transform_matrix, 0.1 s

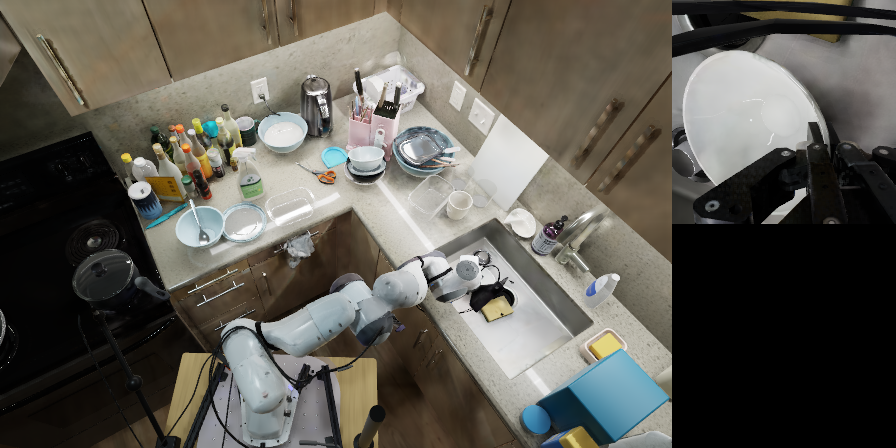R 416 -743 53, 24 -31 -92, -55 74 -39, 5. Camera -315 -212 1604, 55 0 -83, 1 -100 1
matrix: -0.803 -0.545 0.242 0.416 -0.596 0.742 -0.306 -0.743 -0.012 -0.390 -0.921 0.053; gripper: 0.005

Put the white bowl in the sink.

matrix: -0.793 -0.545 0.274 0.430 -0.610 0.710 -0.352 -0.751 -0.003 -0.446 -0.895 0.052; gripper: 0.000
